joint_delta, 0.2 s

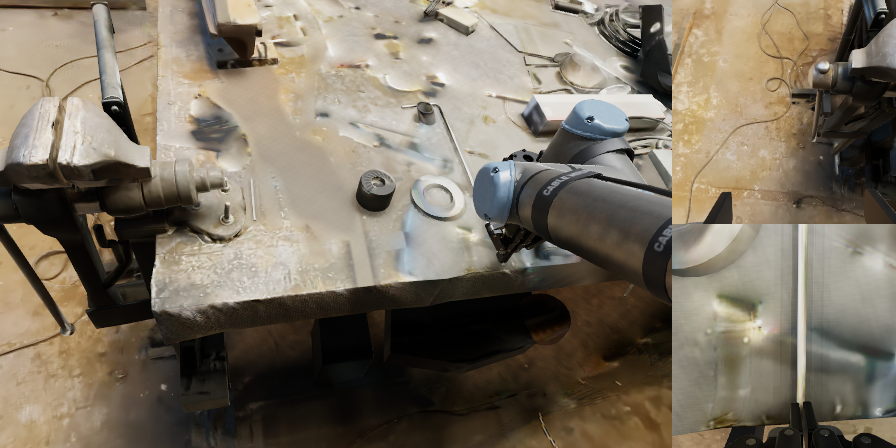R joints -103 -96 -123 -55 90 -3, 391 -537 26, -7 2 -100, -18 -98 0, 5. L joints -43 -53 -111 -85 70 41, 374 379 375, 48 1 -88, 2 -100 0, 88. Camera 75 -2 712, 52 -29 -80, -30 -94 15

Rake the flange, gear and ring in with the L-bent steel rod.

R502493501506501510495 L500500500500500500501
